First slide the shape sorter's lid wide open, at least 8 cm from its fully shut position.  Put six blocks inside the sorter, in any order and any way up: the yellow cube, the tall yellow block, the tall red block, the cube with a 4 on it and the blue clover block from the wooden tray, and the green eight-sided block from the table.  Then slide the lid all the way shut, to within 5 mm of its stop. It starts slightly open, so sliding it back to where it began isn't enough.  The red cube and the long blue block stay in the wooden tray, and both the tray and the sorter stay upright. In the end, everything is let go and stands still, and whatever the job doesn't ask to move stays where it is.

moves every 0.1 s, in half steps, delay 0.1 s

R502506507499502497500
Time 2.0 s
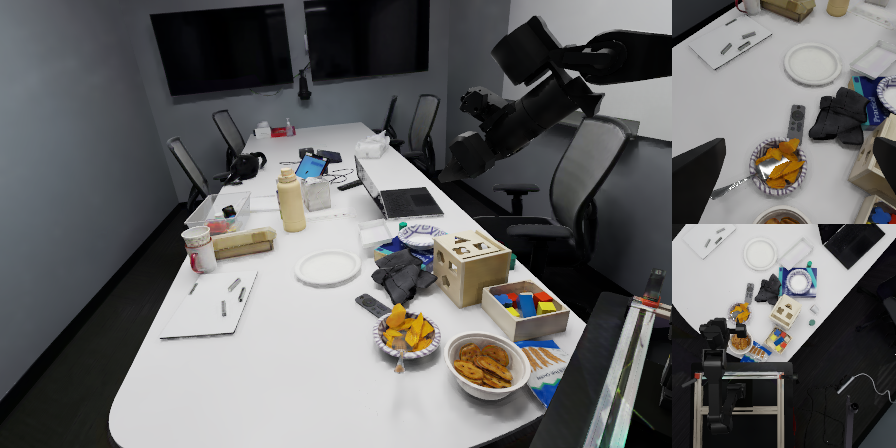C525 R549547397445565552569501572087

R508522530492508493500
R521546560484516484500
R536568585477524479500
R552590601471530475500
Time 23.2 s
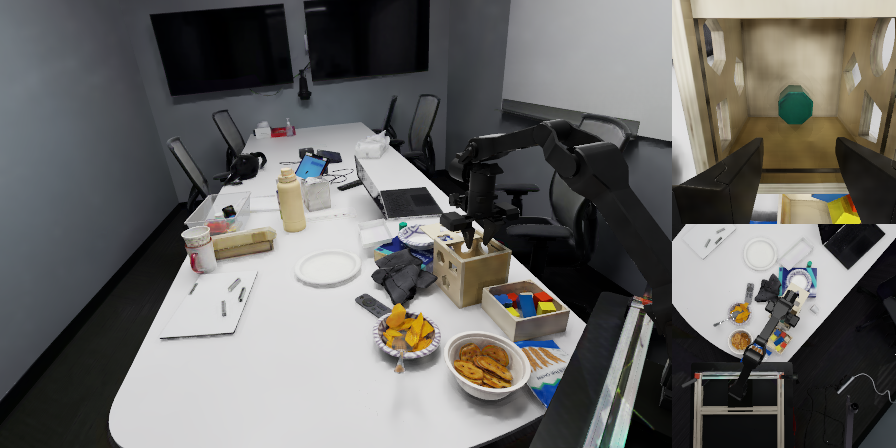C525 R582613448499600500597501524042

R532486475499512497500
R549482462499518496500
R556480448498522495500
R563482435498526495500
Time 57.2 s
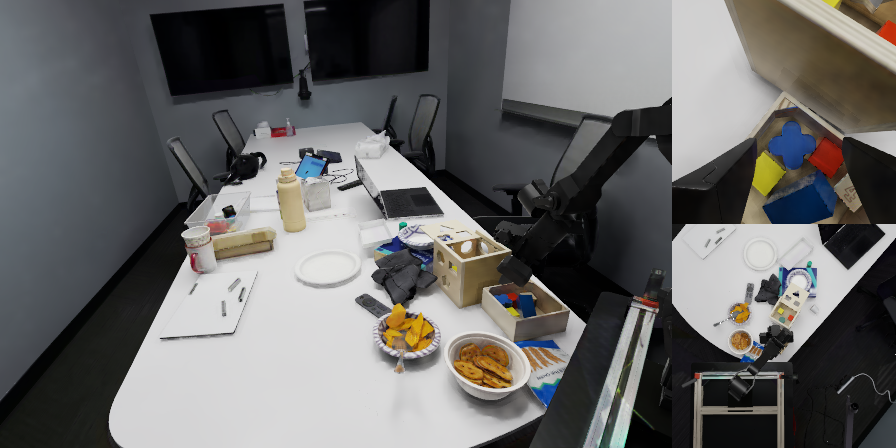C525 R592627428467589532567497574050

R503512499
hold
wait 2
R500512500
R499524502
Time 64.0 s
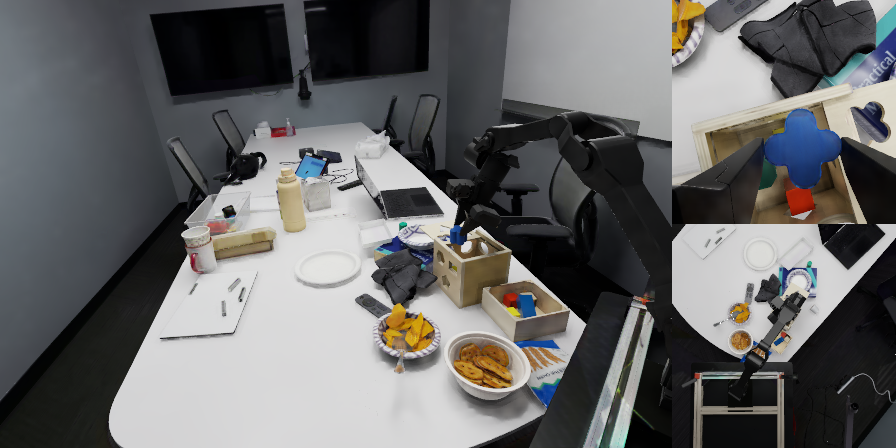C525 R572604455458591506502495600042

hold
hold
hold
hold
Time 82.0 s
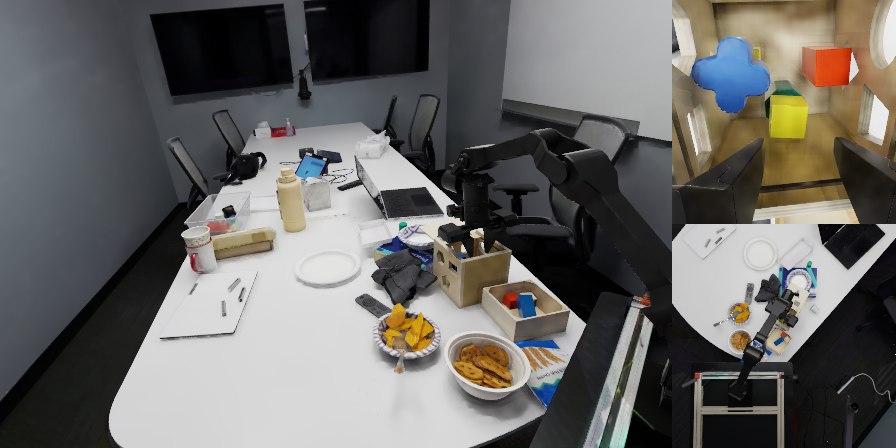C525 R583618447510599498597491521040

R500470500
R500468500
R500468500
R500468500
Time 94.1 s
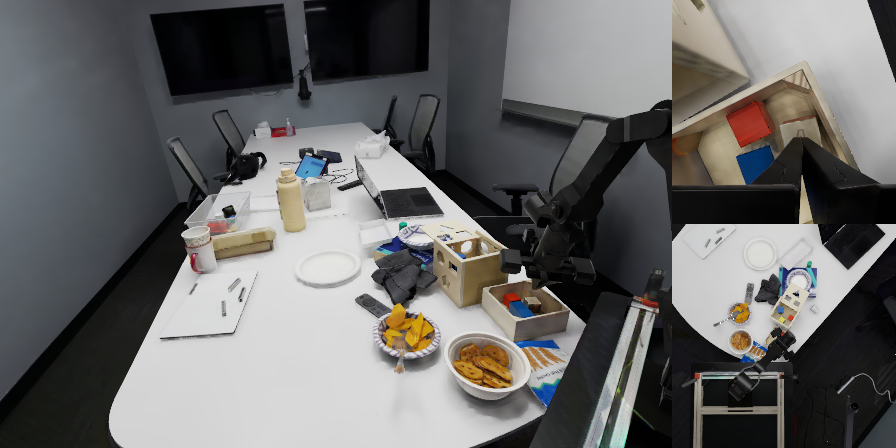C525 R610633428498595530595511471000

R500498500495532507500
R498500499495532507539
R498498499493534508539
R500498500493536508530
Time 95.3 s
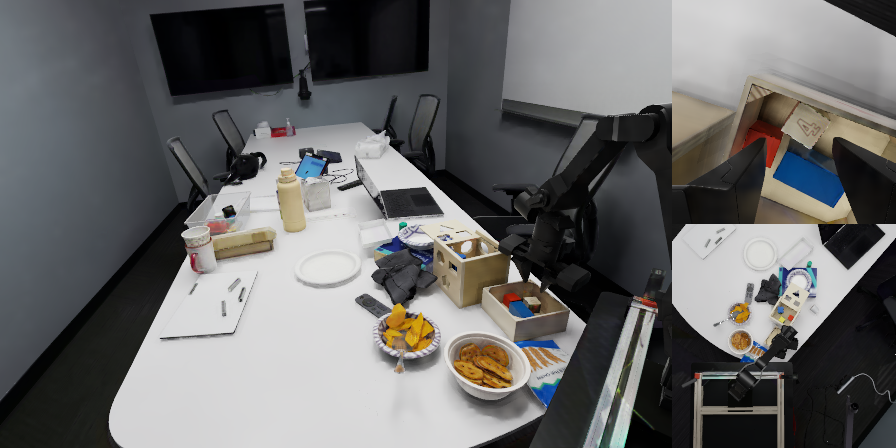C525 R609632427502599517548514413038

R498498499493534508500
R498500499493534508500
R498500499495534509500
R498500499495536509500
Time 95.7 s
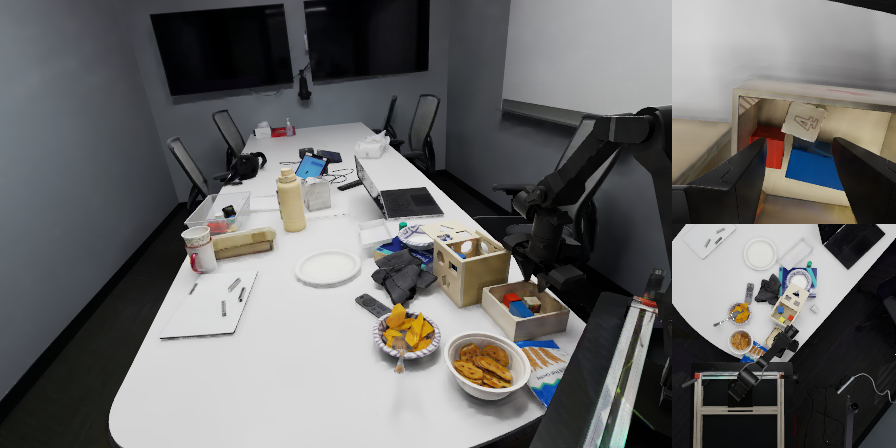C525 R609632427501599512525511404038

R499500497493538508500
R498500499493536508500
R498500499494532506500
R497498501496522505500
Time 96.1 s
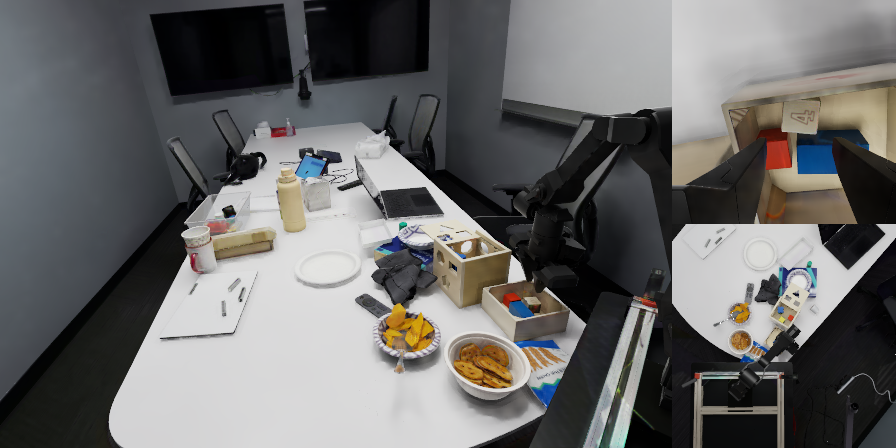C525 R609632427498600508499508400038

R500500500497512503500
hold
hold
hold
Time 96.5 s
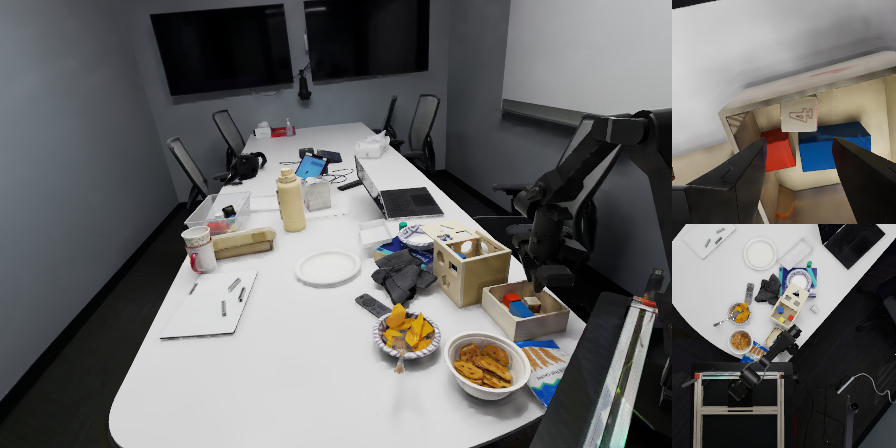C525 R608632427497600506492506401038

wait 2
R500512500
R499522502
R498530499501502503500
R498532499
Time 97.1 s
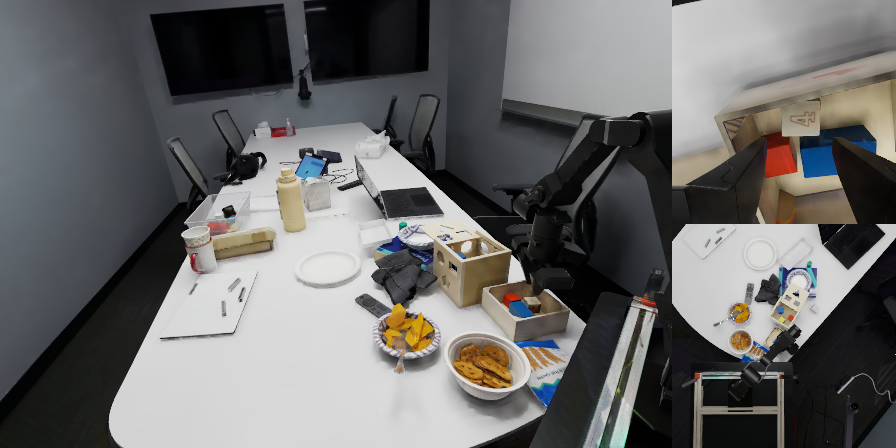C525 R608634427497600506492506401038

R498532499
R498530499
R499530497
R498524499
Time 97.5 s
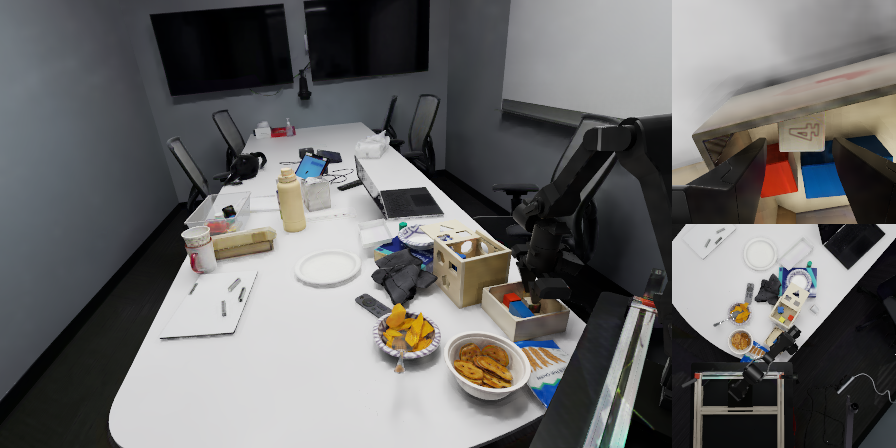C525 R608640427496600506491506401038

R500518500
R500512500
R500506500
R500504500
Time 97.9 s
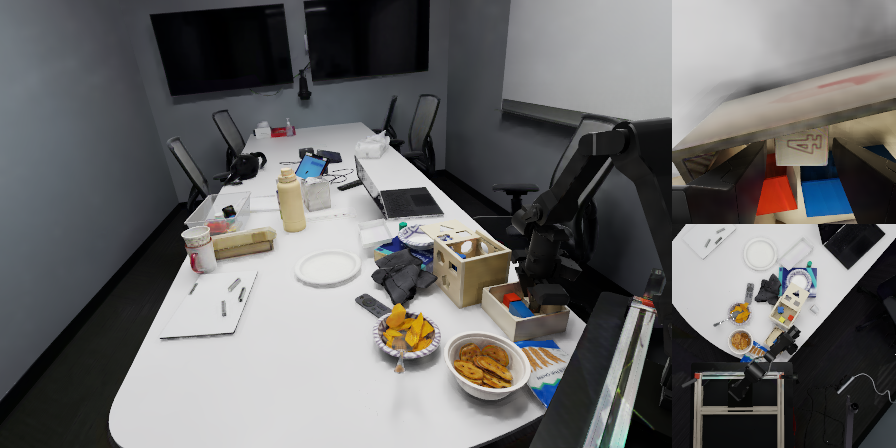C525 R608644427496600506491506401038

R501502498499500502482
R501502498499500502482
R501500498500500500493
R501500498500500500495
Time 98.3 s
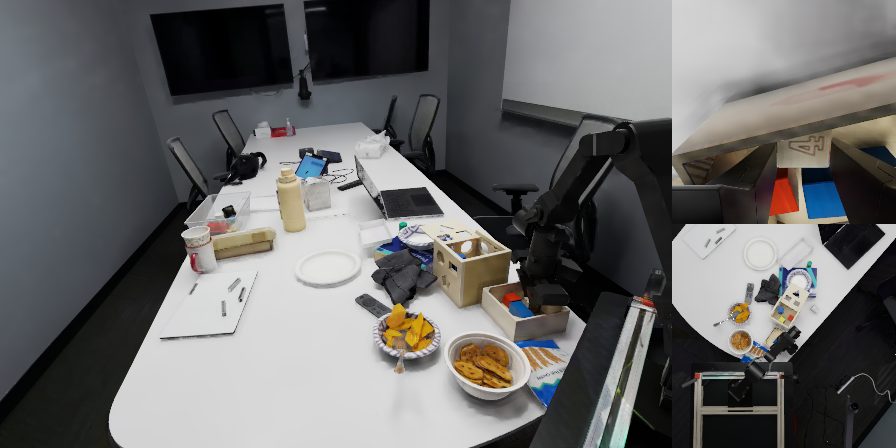C525 R608644427495600506490506401027

R499502497500500500495
R500500500500500500495
R500490500500500500505
R500476500
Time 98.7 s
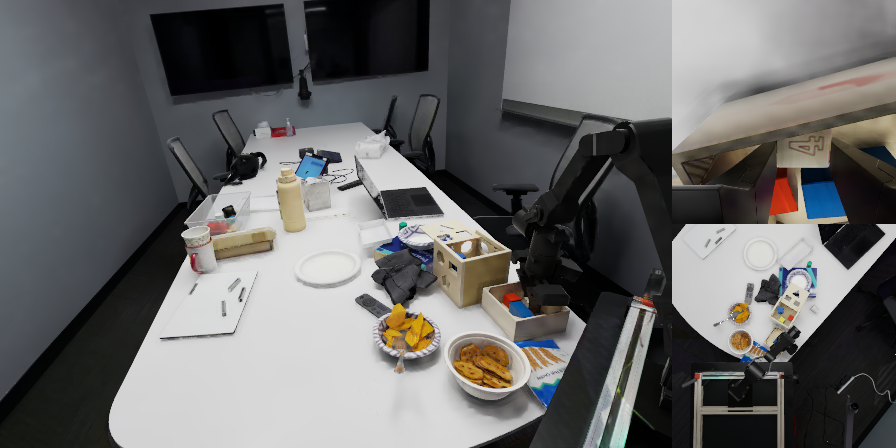C525 R608644427496600507491506401027

R500470500
R499468502
R499468502
R499468502
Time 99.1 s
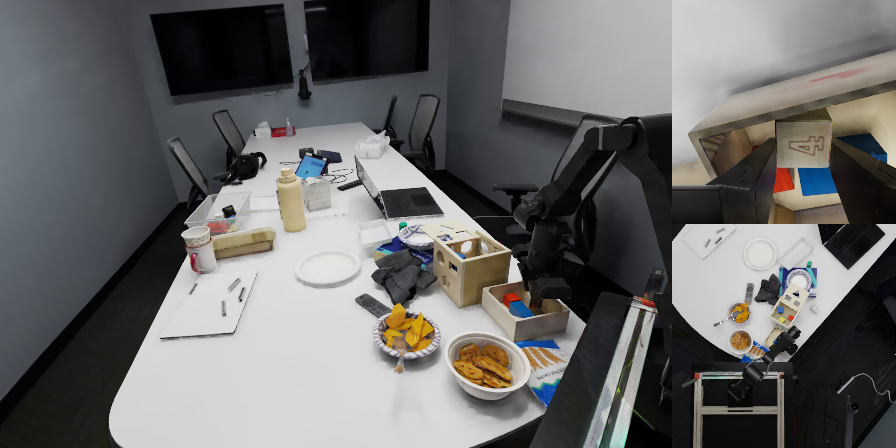C525 R608638427496600506491506401027

R501468503
R499468502
R499480502
R499480504
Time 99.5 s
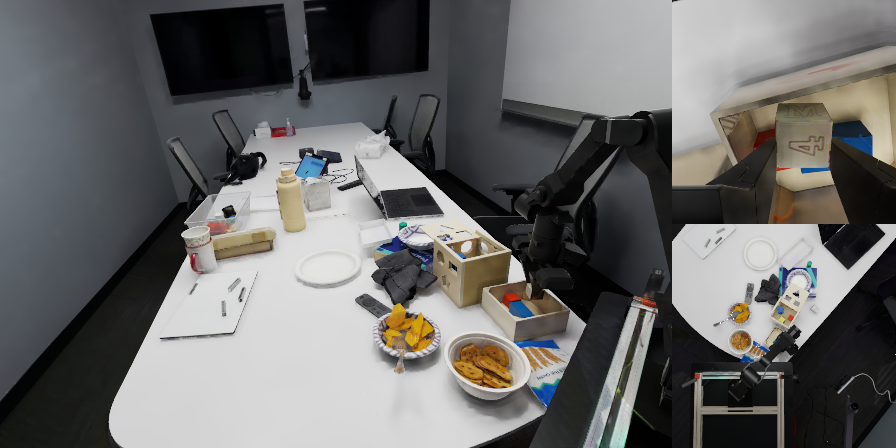C525 R608633427496600506491506401027

R499474504
R499468504
R499470504
R495472509
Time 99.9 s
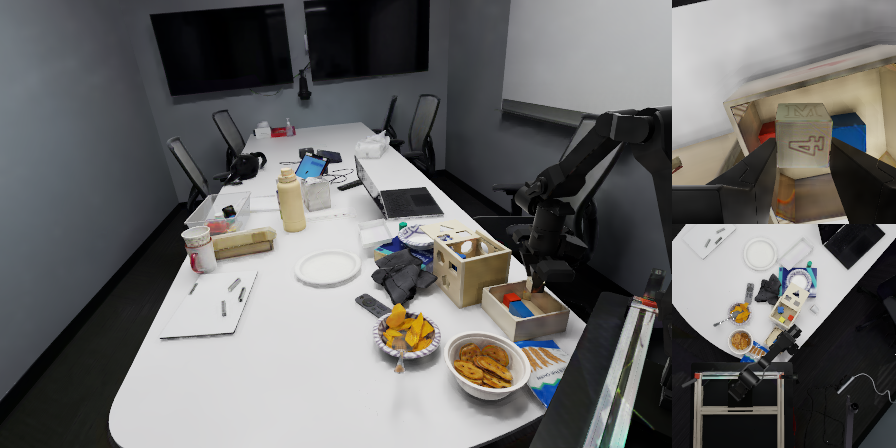C525 R608628427496600506491506401027

R494472513
R491472514
R493470514
R494472513
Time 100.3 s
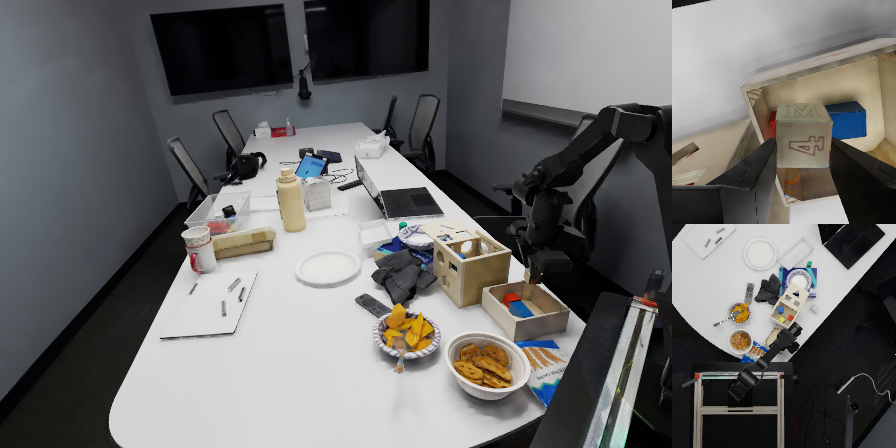C525 R606623429495600506491506401027

R491470514
R491472514
R491472514
R494472513
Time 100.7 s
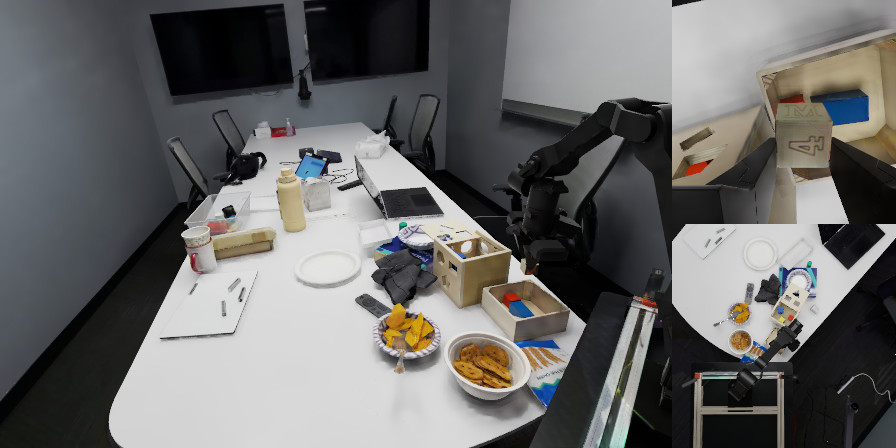C525 R605618432495600506491506401027

R494472513
R494472513
R491472514
R492472512
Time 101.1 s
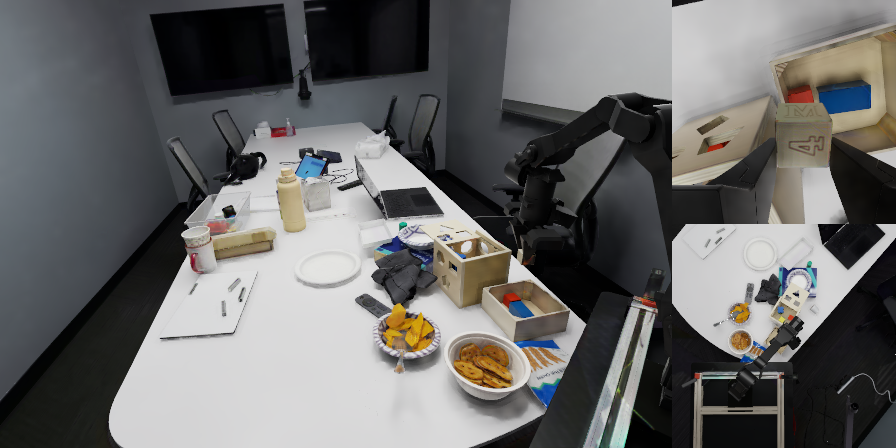C525 R603612434495600506491506401027

R492470512
R491472514
R491474514
R495482509
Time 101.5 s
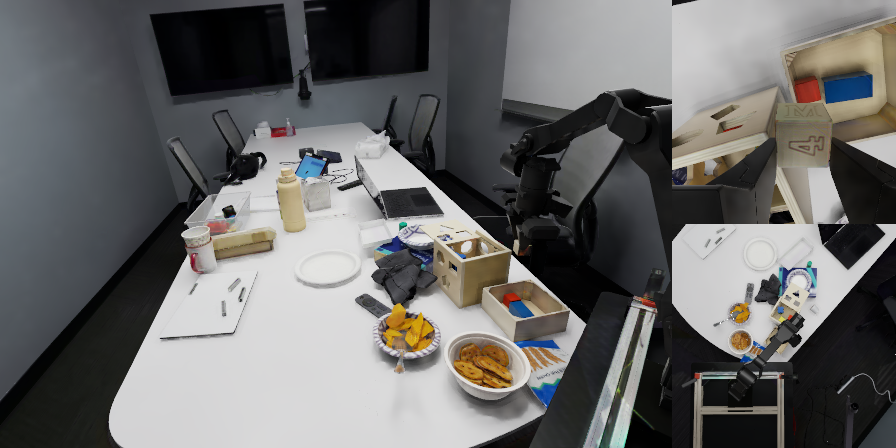C525 R602607437495600506491506401027

R499490504
R499496502
R499496504
hold
